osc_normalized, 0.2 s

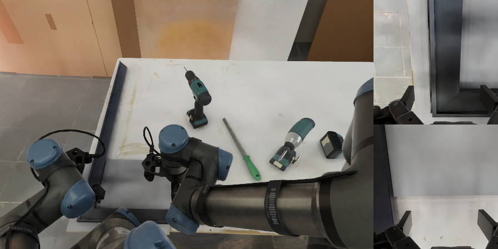R 302 55 31, -1 -1 -100, 100 -2 -1, 87. L 246 357 46, 0 -1 -100, 0 -100 1, 87. Camera -49 21 867, 60 1 -80, 1 -100 0

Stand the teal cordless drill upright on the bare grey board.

[0.000, -0.007, 0.045, 0.000, 0.000, 0.000, -0.99, 0.001, 0.004, 0.041, 0.000, 0.000, 0.000, -0.99]
